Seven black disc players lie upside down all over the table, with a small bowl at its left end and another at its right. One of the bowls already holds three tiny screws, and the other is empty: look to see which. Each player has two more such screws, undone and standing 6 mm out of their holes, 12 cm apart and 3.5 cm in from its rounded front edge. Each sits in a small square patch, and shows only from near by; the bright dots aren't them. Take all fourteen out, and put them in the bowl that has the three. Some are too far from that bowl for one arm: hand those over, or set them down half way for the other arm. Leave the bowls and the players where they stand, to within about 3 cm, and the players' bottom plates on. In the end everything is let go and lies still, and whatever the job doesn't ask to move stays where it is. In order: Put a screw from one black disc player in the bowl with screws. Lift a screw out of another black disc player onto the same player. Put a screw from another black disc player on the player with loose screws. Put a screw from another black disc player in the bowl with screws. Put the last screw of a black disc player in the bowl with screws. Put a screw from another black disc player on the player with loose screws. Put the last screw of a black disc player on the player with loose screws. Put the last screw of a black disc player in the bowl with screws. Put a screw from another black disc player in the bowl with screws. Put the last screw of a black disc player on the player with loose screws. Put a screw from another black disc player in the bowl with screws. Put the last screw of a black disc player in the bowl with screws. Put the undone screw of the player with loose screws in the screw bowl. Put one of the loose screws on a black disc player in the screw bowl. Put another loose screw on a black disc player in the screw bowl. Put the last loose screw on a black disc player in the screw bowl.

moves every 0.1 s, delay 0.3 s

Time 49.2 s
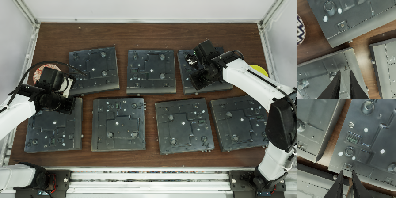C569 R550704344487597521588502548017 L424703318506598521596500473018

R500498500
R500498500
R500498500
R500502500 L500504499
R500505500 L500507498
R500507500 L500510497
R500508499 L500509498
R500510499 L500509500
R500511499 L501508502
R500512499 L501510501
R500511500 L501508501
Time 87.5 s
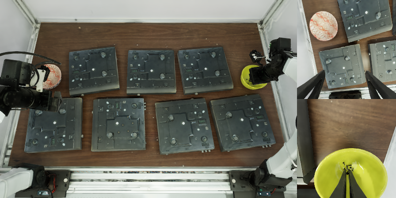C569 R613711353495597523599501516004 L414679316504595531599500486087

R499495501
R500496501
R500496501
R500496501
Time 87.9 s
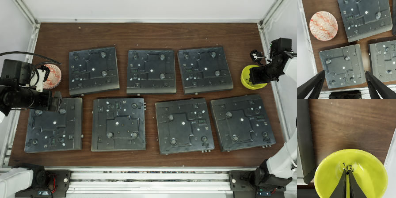C569 R613711353494597524599502516004 L414679316504595531599500486087

R500496501
R500496501
R500497500
hold
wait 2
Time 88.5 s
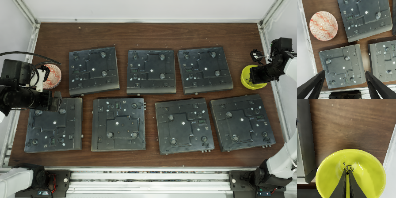C569 R613711353494597525599502516004 L414679316504595531599500486087

hold
R500500500499500499514
R500500500499500500514
R500500500499500500512
hold
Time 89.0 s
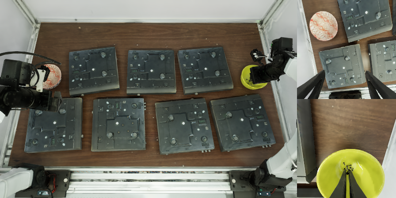C569 R613710353494597525599502516005 L414679316504595531599500486087

hold
hold
R500489501
R500478500
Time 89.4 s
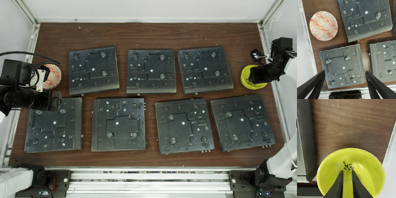C569 R613710353494597524599502516017 L414679316504595531599500486087

R498470498500499499500
R495467496500498499500
R484468489500495500500
R474471486499493500500
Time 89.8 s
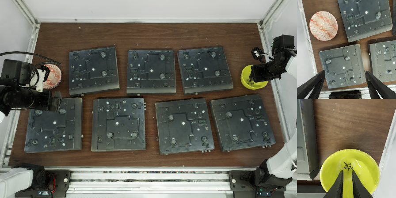C569 R613707354494597524599502516017 L414679316504595531599500486087

R462481481498490500500
R454488480498489500500
R459495481498491500500
R461503478498492500500
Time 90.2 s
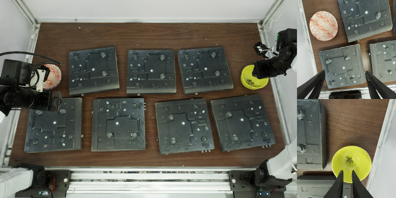C569 R610697352493596526598502519017 L414679316504595531599500486087

R462508477497494499500
R465509479497495499500
R462506482499495499500
R462506482500495499500
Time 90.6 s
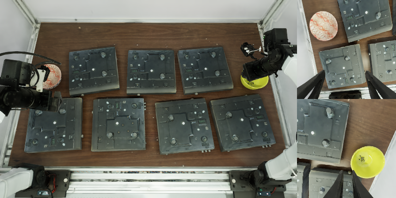C569 R596693348490596525595502531017 L414679316504595531599500486087

R466506483500496499500
R464505484500495499500
R464506485501495499500
R467506486501496499500
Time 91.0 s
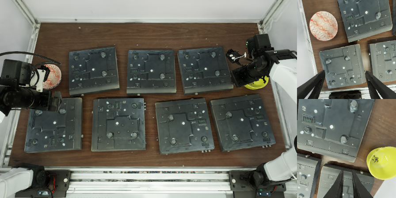C569 R582694341487597521591503541017 L414679316504595531599500486087

R465507484501496499500
R464506485501496499500
R467506487501497499500
R465506486501496499500
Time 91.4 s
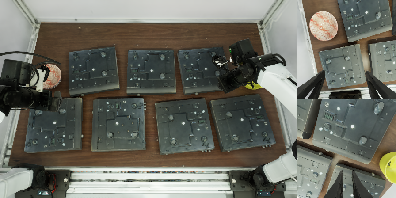C569 R570694336485597520587503549017 L414679316504595531599500486087

R464506486501496499500
R467507487501496499500
R464507487501496499500
R463508488501496499500
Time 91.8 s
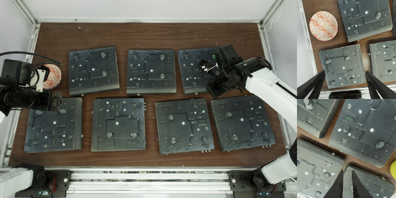C569 R560695332484597519583503555017 L414679316504595531599500486087

R465508491501497499500
R462508491501496499500
R461511491500496499500
R464512492500496498500
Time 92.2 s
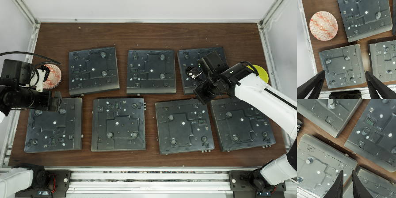C569 R548694326482597518578503562017 L414679316504595531599500486087

R462513490500496498500
R463513490500496498500
R465514490500496498500
R476513494
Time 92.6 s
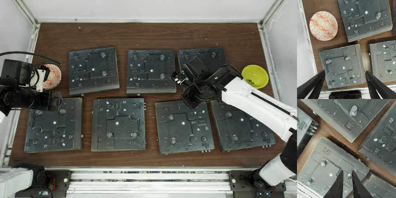C569 R535694321480596517572503569017 L414679316504595531599500486087

R482516496500499497500
R485517498500499497500
R484518497500498497500
R483519496500497498500
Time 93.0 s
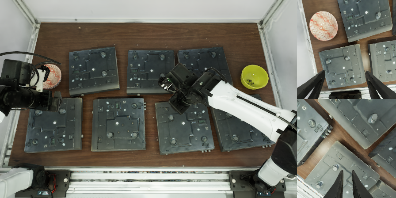C569 R526695318479596516568503573017 L414679316504595531599500486087

R486517498
R489517501501499499500
R491517502501499499500
R492519502
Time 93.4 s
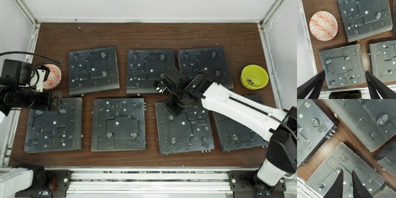C569 R523698316479597514565503576017 L414679316504595531599500486087

R493521501501498499500
R494521500
R496520500
R498520498499499497500
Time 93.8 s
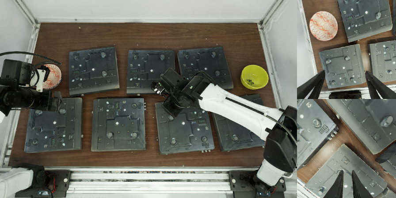C569 R521699316478597515564503576017 L414679316504595531599500486087

R500520497499499496500
R500520497499499496500
R500518497499499497500
R501518498499499497500
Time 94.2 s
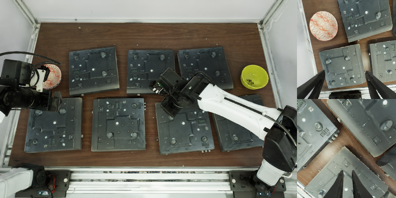C569 R519699317477596516564503577017 L414679316504595531599500486087

R501516498499499497500
R502511498
R501504500
hold
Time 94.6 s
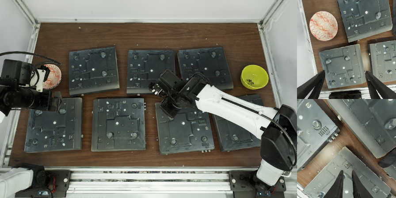C569 R519702316478597515564503577017 L414679316504595531599500486087

hold
hold
hold
hold
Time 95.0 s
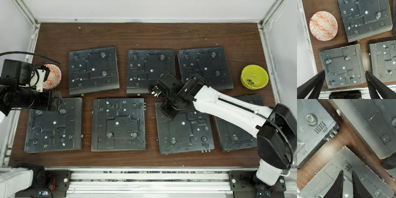C569 R519704316480597514563502577017 L414679316504595531599500486087

R500503500
R500506501
R500508501
R499507502
R499509502
R499511501
R500513501
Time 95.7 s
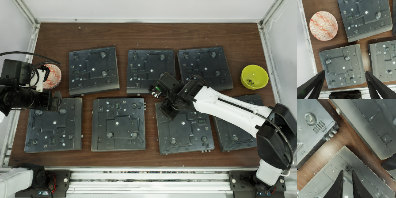C569 R519705316480597515563502578017 L414679316504595531599500486087

R501511500
R500507501
R500504501
R499503501
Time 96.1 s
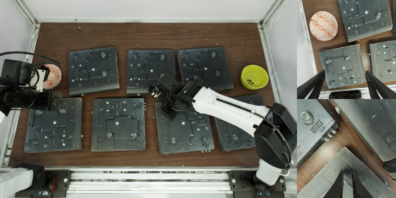C569 R519707316479597515563502578017 L414679316504595531599500486087

R500503501
R500503501
R500503500
R500503500
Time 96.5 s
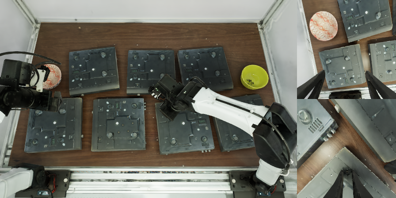C569 R519708316479597515563502578017 L414679316504595531599500486087

R500503500
R500503500
R500503501
R500503500
R500503500
R500502500500500500483
R500501500500500500483
R501500501500501499492
R502498499
R502498499
R502498499
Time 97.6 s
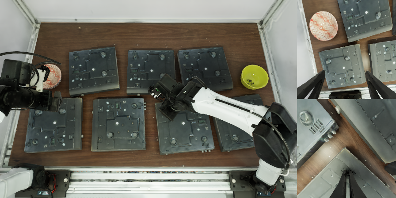C569 R519708316479597515563502578004 L414679316504595531599500486087

R502498499
R502498499
R502498499
R502498499
R502498500
R502498500
R502498499
R502498499
R502498500
R502486499
R502474500
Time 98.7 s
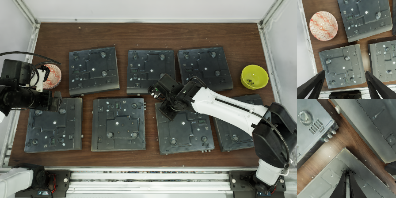C569 R519708316479597515563502578004 L414679316504595531599500486087

R501466499
R501462499
R499464499
R499466498501499503496
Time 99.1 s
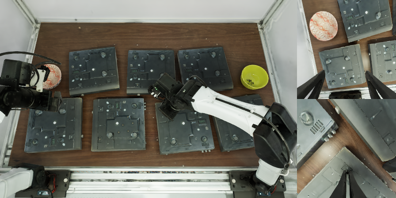C569 R519705316482597514564500577004 L414679316504595531599500486087

R507469502501500504496
R515471506501501505496
R526472511502504506496
R535473516503506506496
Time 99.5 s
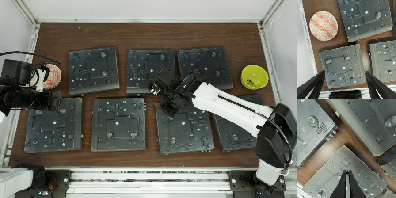C569 R520700316485598513564500577004 L414679316504595531599500486087

R541478516502507506496
R541482516502506505496
R536486513502505505496
R536487513502504506496
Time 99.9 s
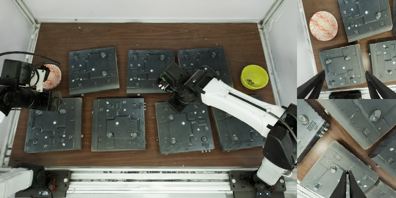C569 R528697319486598514569499573004 L414679316504595531599500486087

R536486513503504506496
R532485514503504507496
R532485516504504507496
R532486516504504507496
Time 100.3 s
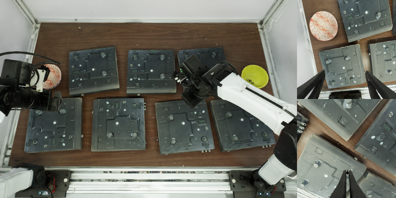C569 R542697324489598515576499566004 L414679316504595531599500486087

R530487514504503507496
R532486516504504507496
R532486517505503507496
R529486516505503507496
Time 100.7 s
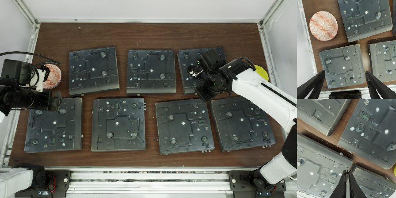C569 R555696329491598516581498558004 L414679316504595531599500486087

R531487516505503507496
R531487516505503507496
R530487515505503507496
R531487517506503506496
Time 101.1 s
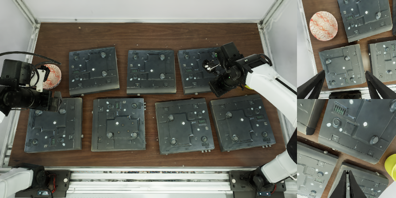C569 R568696334492598516586498551004 L414679316504595531599500486087

R532487518506503506496
R529487518506503506496
R531487520506503506496
R531487523506503506496
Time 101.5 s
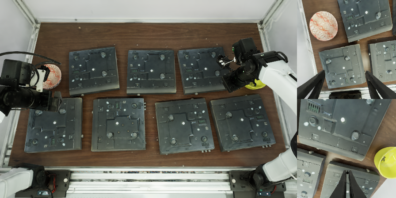C569 R580696338493598517590499544004 L414679316504595531599500486087

R529489522505503505496
R531494521504503505496
R532496519503503505496
R530496518503503505496
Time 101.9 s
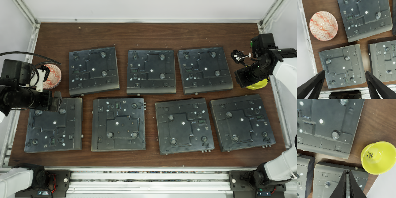C569 R593694343494598520593499536004 L414679316504595531599500486087

R530503519504504505496
R526509518504504505496
R523513517505503505496
R514507517506501504496
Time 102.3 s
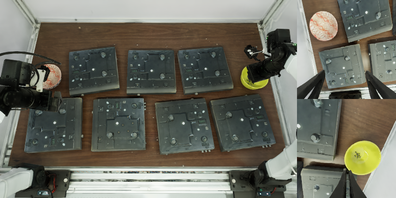C569 R605695348495598520596499528004 L414679316504595531599500486087

R507506517508501504496
R501507515508501504496
R500511514507502504496
R499515510505503504496
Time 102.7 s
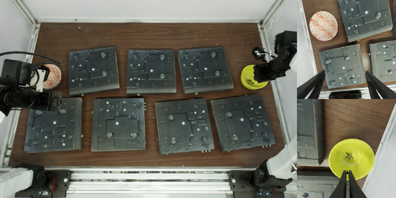C569 R613701349496598518598500522004 L414679316504595531599500486087

R500513508505503504496
R499509508505503504496
R499507508506503503496
R499507508505503503496
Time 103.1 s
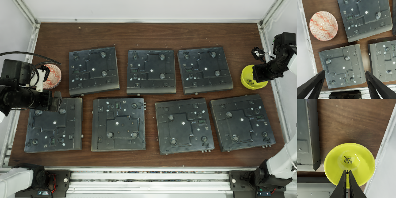C569 R613705351496598520598500520004 L414679316504595531599500486087

R499508507505503503496
R499507507504502503496
R498504506505501503496
R498501506505501503496
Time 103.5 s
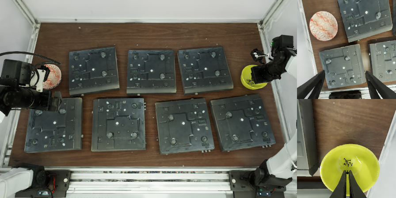C569 R613708351496598521599500517004 L414679316504595531599500486087

R498499506504501503496
R498497506504500503496
R498497506504500503496
R498497506505500503496
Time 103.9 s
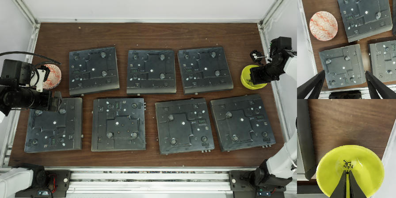C569 R613710351496598521599500516004 L414679316504595531599500486087

R499497506504500503496
R499497504503500503496
R499496503502500502496
R499497502
